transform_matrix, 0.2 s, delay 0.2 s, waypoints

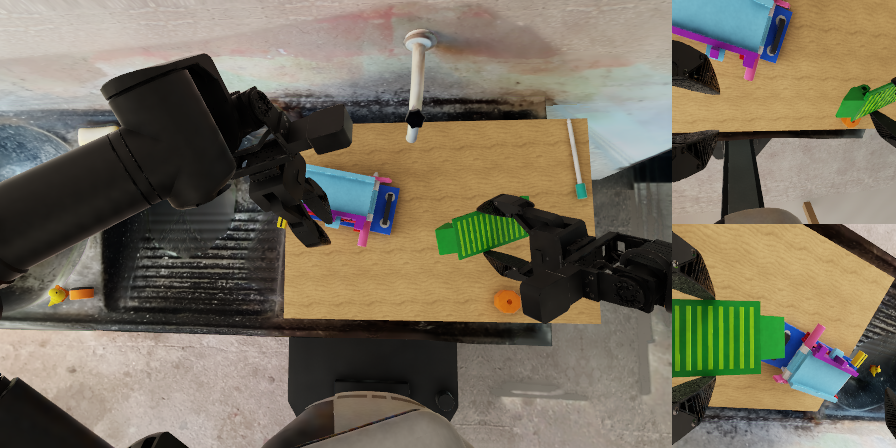R 353 -188 194, 28 53 -80, 87 22 45, 75. L 348 68 244, -43 -39 -81, -88 1 47, 36. Camera 281 -5 890, 12 9 -99, 1 -100 -9
right matrix: -0.414 0.865 0.284 0.353 0.821 0.220 0.527 -0.188 0.394 0.451 -0.801 0.194; gripper: 0.075
left matrix: 0.169 -0.885 -0.434 0.348 -0.921 0.014 -0.389 0.068 0.350 0.466 -0.813 0.244; gripper: 0.036

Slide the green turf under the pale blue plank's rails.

right matrix: -0.252 0.947 0.200 0.394 0.890 0.146 0.432 -0.175 0.380 0.287 -0.879 0.174; gripper: 0.034
left matrix: 0.169 -0.885 -0.433 0.348 -0.922 0.014 -0.388 0.068 0.350 0.465 -0.813 0.244
